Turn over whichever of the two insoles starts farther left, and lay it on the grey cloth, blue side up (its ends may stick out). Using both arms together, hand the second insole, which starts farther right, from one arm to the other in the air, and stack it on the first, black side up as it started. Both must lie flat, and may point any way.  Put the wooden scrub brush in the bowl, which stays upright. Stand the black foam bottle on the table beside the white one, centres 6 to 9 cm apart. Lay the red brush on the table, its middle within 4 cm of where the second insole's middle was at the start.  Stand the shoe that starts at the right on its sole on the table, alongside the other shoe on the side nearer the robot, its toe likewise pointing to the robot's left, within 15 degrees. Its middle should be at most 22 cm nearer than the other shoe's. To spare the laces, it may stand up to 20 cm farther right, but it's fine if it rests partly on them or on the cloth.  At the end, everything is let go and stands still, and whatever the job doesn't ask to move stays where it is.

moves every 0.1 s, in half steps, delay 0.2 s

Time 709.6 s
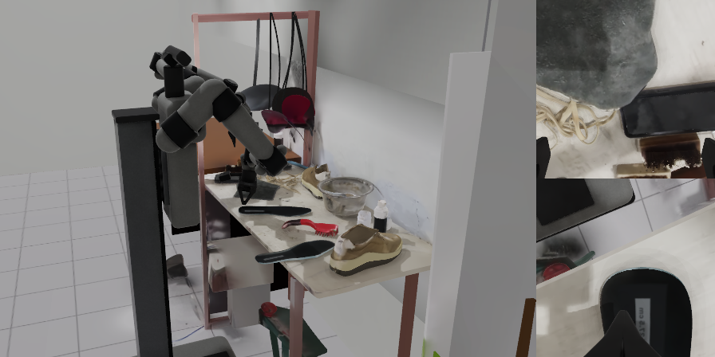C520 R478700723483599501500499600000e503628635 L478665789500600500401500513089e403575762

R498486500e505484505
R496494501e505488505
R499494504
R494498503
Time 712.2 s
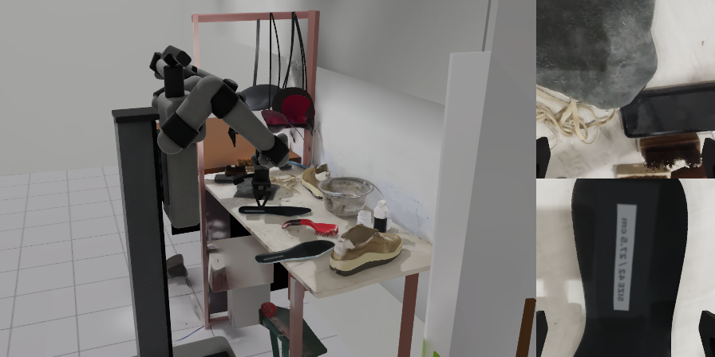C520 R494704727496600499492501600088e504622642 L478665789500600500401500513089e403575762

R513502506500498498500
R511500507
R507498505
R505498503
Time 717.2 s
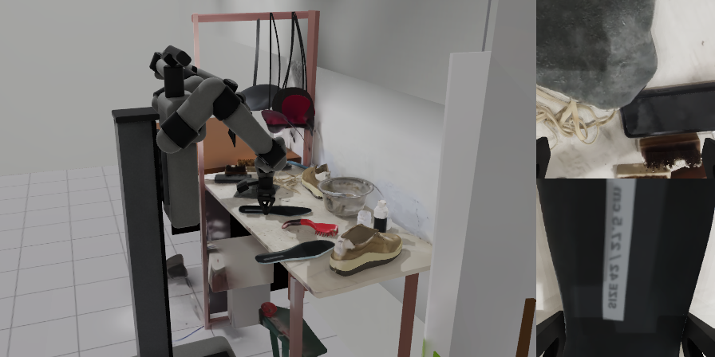C520 R498712730499600499493501600065e502625646 L478665789500600500401500513089e403575762

R498500500500500500495
R496484501500498500495
R498466500500498500505
R500438500
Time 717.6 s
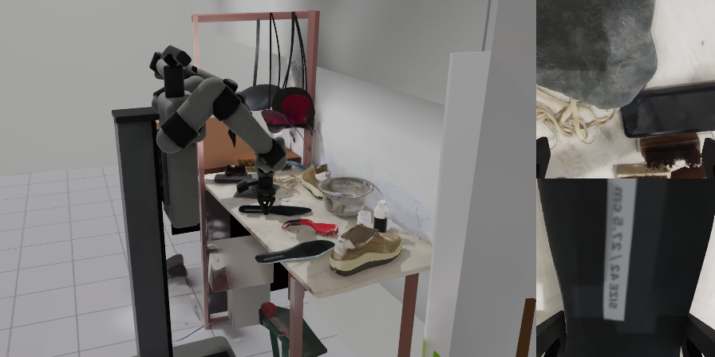C520 R498712730499600500493500600064e502625645 L478665789500600500401500513089e403575762

R512422496
R514430498
R514444500
R511472494
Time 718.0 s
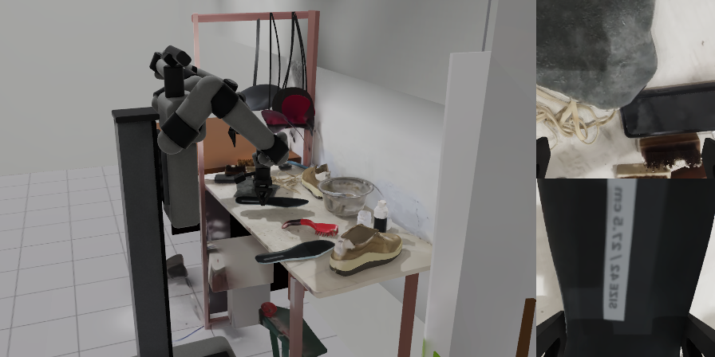C520 R495703730498600500491500600064e504621644 L478665789500600500401500513089e403575762

R510488497
R510494497
R508494499
R508494499
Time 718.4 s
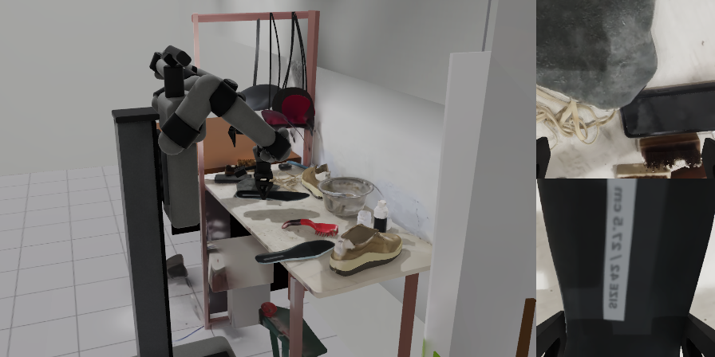C520 R496696730498600500491500600064e505618642 L478665789500600500401500513089e403575762

R508494499
R506496499
R504498499
hold
hold
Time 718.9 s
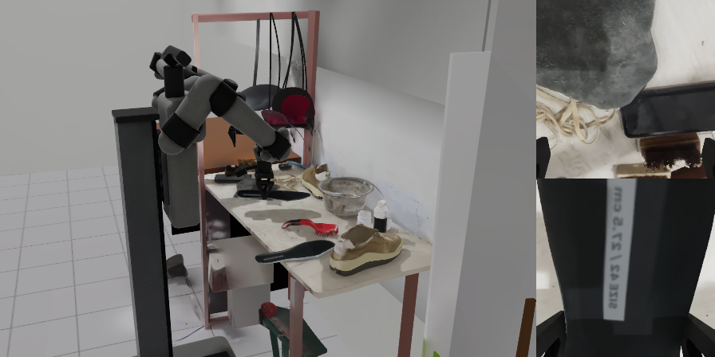C520 R497696730499600499492500600064e505618642 L478665789500600500401500513089e403575762

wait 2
R494498501503500504500e499504496
R480498503506502517500e500514486
R460496505515502534500e500528472
R447490509525504551500e498542458
R441474514535508562500e492554445
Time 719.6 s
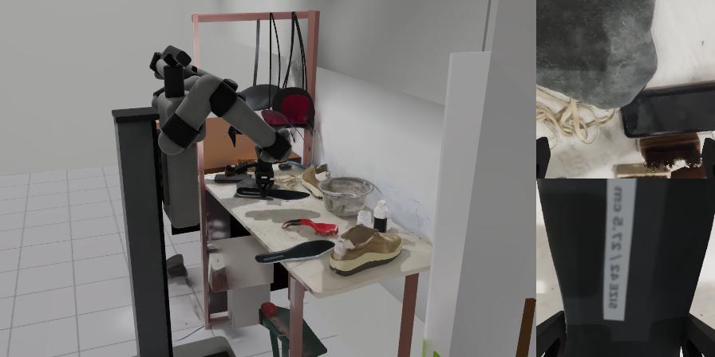C520 R495694731491600502493497600064e506620640 L478665789500600500401500513089e403575762

R452452515544512569500e487560435
R467430511554516571500e480564426
R496410501562522572500e472566417
R528396484568530569500e464564414
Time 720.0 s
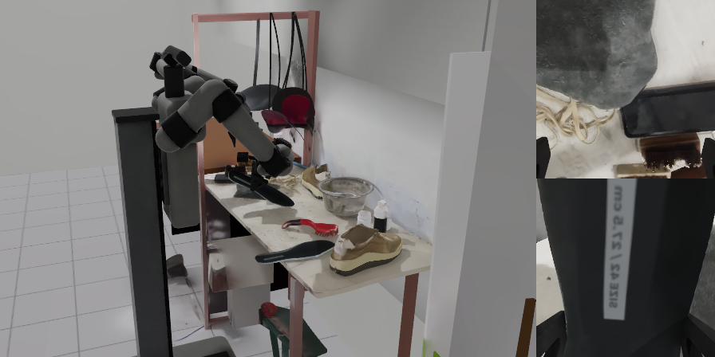C520 R485684734451582529506469595064e504629630 L478665789500600500401500513089e403575762

R557390462569536563500e455560411
R582390436568538555500e452552414
R597396414567540547500e448542418
R599408395564542540500e447534423
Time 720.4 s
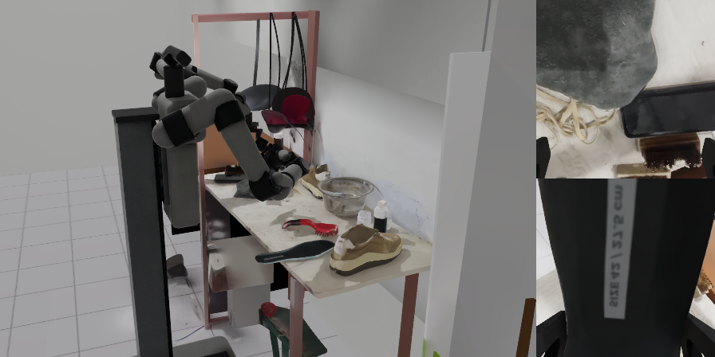C520 R494659730434527570544439565064e497641613 L478665789500600500401500513089e403575762

R591424384557540532500e448526430
R577438384550536525500e453518440
R560452397539530519500e461510451
R539468420528522512500e471506466
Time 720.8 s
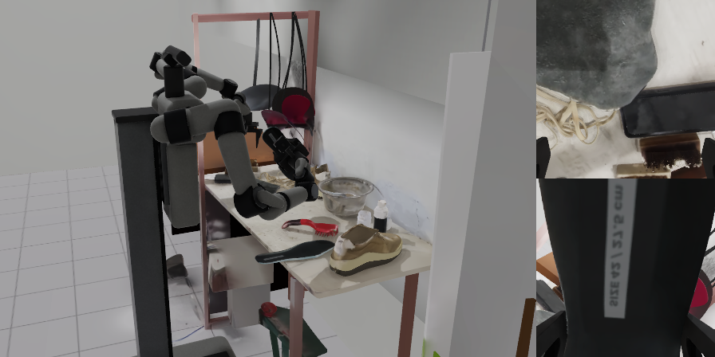C520 R514639709456477587573434519064e488647599 L478665789500600500401500513089e403575762

R523482450517514508500e481504480
R509496481509506505500e491504493
R501498496
hold
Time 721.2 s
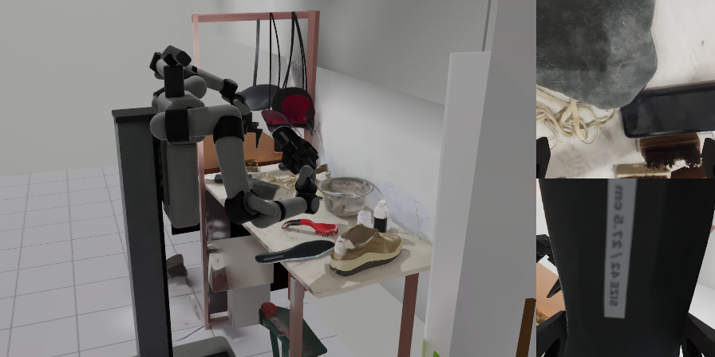C520 R521633695469460586578438499064e483648592 L478665789500600500401500513089e403575762

hold
hold
L515502478493502495500e502508502
L559504413473506483500e507526509
L613494327449512467500e517554518
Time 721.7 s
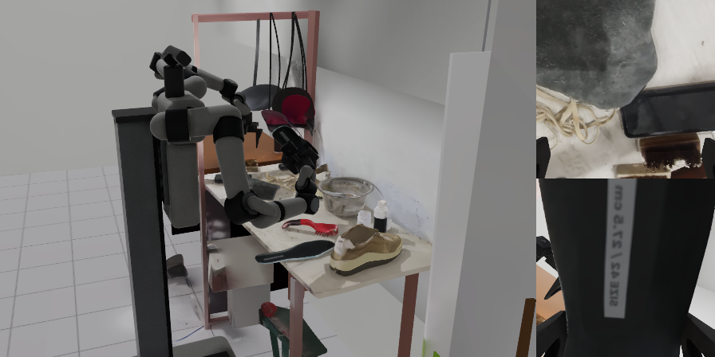C520 R522632695470459586578438498064e483648592 L478665789500600500401500513089e403575762

L651460251427518456500e527576522
L646416211413524454500e537590521
L615380205407526456500e549596515
L579340227410528462500e553588507
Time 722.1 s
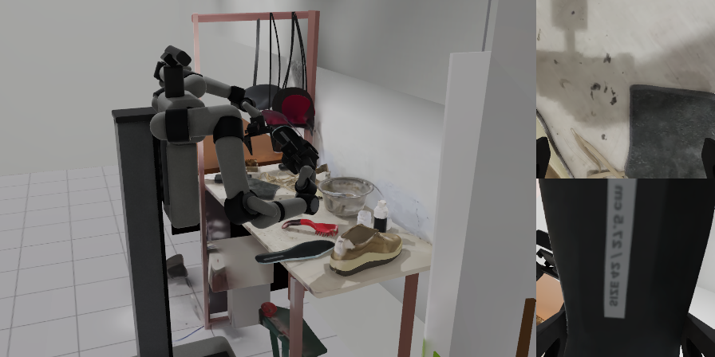C520 R522632695470458586578438497064e483648592 L496662759517594469404523517089e405584765

L547318269419530467500e555576501
L519344334436524475500e548558497
L502400401462516485500e530536496
L498456460485508494500e514514498
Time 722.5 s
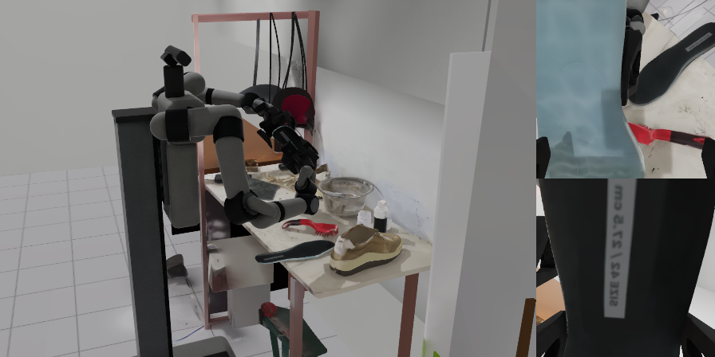C520 R522632695470458586579438497064e483648592 L513634705526550418417555508089e415601767

L501486492
L502494498
L502496498
L500496498
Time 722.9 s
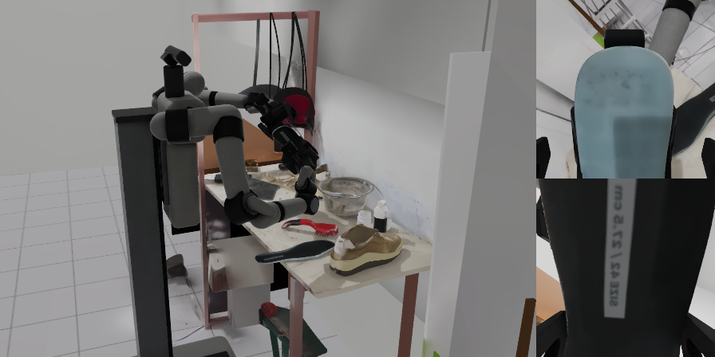C520 R522632695470458586579438497064e483648592 L513622693522535409421561504089e419605766

L500496498
L502496498
hold
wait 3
L501504496
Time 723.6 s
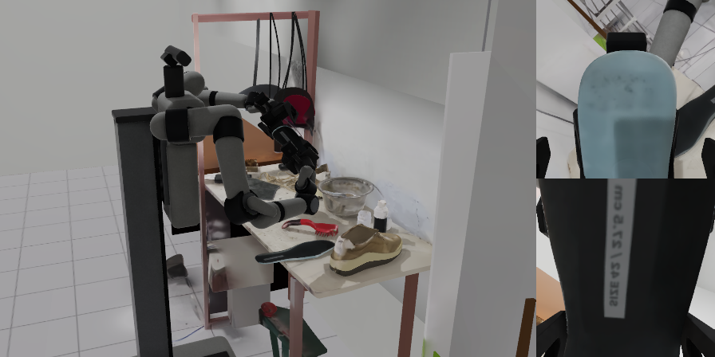C520 R522632695470458586579438497064e483648592 L513621692522534409421561504089e419606766

L503506490
L504506487
L505506489
L505506489
L505506489e506492499
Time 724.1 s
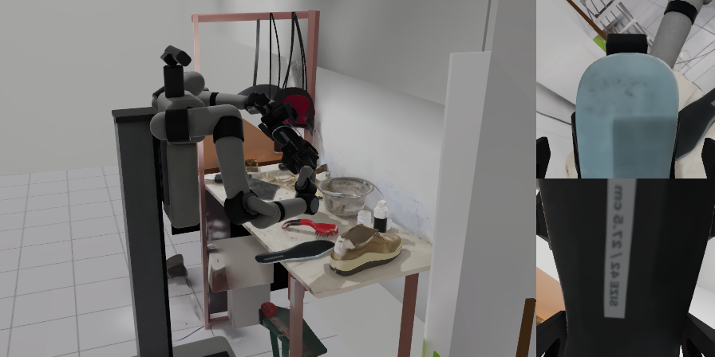C520 R522632695470458586579438497064e483648592 L514622691522534408421561503089e420607766

L504504487502498498500e506488499
L507500493
L505500493
L505502491
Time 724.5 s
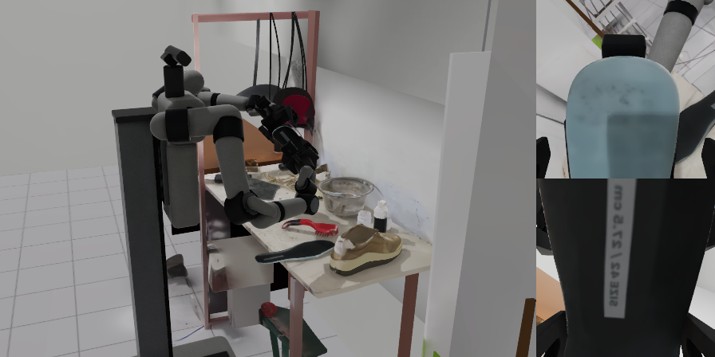C520 R522632695470458586579438497064e483648592 L514623688522534409420560503089e421606766

L505504489
L501504492
L501502494e506490499
L503504492e506490499
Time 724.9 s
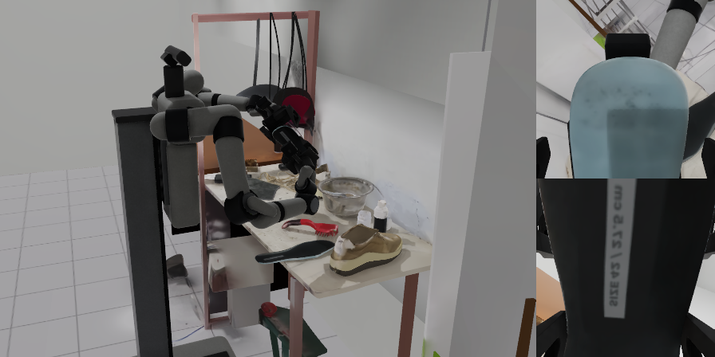C520 R522632695470458586579438497064e483648592 L515624687523534409421561503089e422607766

L505504495
L507502493
L503504494
L504502497502498500460
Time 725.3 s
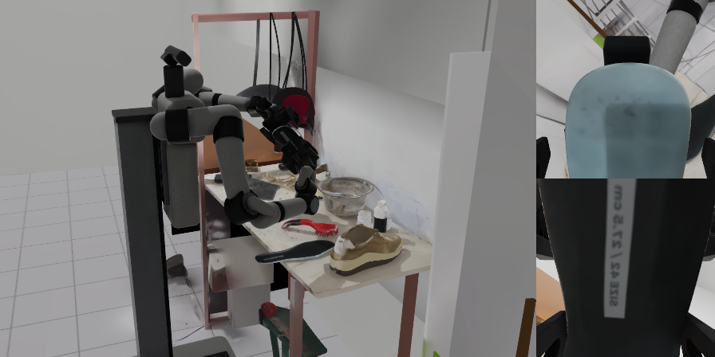C520 R522632695470458586579438497064e483648592 L515624685522534409421561503089e423606766

L504502501502498500460
L502500502502500500460
L502500500502500500460
L502500500500500500460
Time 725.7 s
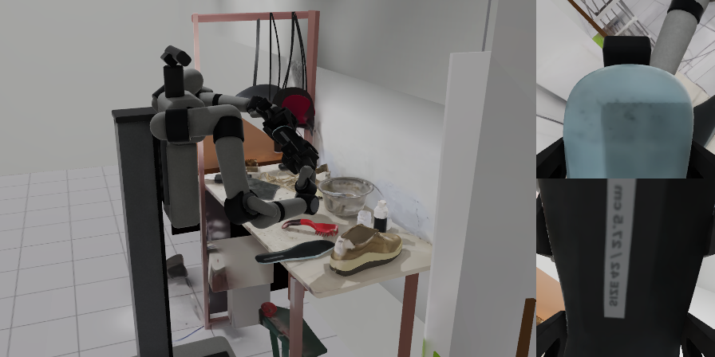C520 R522632695470458586579438497064e483648592 L516625685523534409421561503066e423607765

L502500500500500500460
hold
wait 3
R500500500500500500526
R500500500500500500526
